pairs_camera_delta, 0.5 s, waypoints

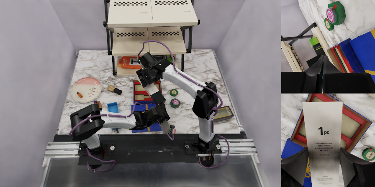R 41 -66 946, -26 7 96, 85 -45 26, 55. L 134 73 898, 68 -20 71, -44 66 61, 0. Camera 929, 0 -51 -86

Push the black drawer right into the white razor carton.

R: position x=+0 y=+0 z=+0 rotation rx=-0.1 ry=-0.1 rz=+0.0 grip=-13 | L: position x=-4 y=-11 z=+1 rotation rx=+0.0 ry=+1.6 rz=+0.7
